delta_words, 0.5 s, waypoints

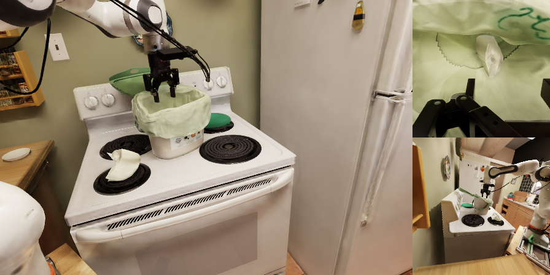R -172 218 843, -1 100 -3, -66 -2 -75, 74. Camera 438, -4 42 91, 100 9 0

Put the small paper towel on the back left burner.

R right 4 down 139 away 10 ccw 3 tipright 3 open 1
